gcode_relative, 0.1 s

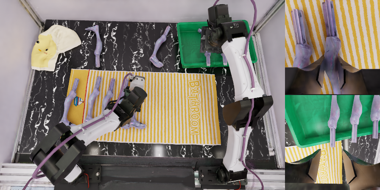R 509 -254 163, 44 -19 -88, -9 -98 17, 52. L 321 73 24, 64 -16 -75, -24 -97 1, 27. Camera 63 40 911, 31 0 -95, 1 -100 1

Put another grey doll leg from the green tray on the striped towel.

T1 G91 G1 X0.1 Y-0.4 Z0.3 A0.0 B-0.1 C-0.2 S51.9
T2 G91 G1 X0.0 Y0.0 Z0.0 A0.0 B0.0 C0.0 S45.6
